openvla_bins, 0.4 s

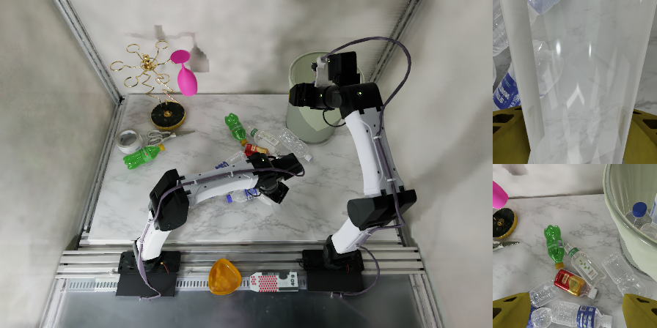R 171 -200 811, -35 -21 91, 93 -1 36, 62. L 84 90 926, 15 27 95, 82 50 -27, 57. Camera 965, 1 -50 -87

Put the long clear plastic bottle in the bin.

111 139 121 124 113 126 169 104 100 120 159 149 130 129
